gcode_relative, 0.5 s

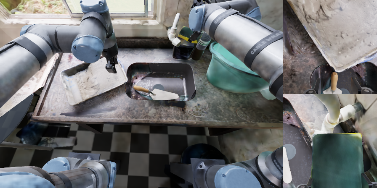R 681 -241 218, 21 22 -95, 87 -49 8, 71. L 472 161 205, 3 1 -100, 100 -2 3, 52. Camera 68 -2 743, 43 4 -90, 4 -100 -3

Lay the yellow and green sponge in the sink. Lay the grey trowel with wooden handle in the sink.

T1 G91 G1 X-92.0 Y-5.9 Z-3.0 A-3.3 B-2.2 C10.4 S31.4
T2 G91 G1 X0.3 Y0.1 Z0.2 A0.0 B0.0 C0.0 S52.0
